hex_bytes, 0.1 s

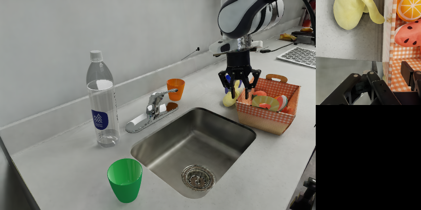R 296 350 660, 20 97 -13, 81 -24 -53, 43. Camera 444, 0 51 86, 100 0 0

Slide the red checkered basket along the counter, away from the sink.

80080180F800800800843
